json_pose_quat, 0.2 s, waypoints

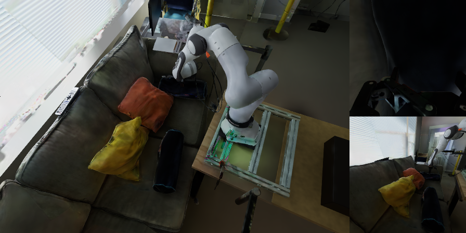R 486 -384 297, 2 -10 -99, -20 98 -10, 90. Camera 49 629 1448, 26 -49 -83, -89 -45 -1
{"arm": {"position": [0.486, -0.384, 0.297], "rotation": [0.007, -0.099, 0.994, -0.050], "gripper": 0.090}}

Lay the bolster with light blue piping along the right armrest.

{"arm": {"position": [0.487, -0.383, 0.337], "rotation": [0.004, -0.097, 0.994, -0.052], "gripper": 0.089}}
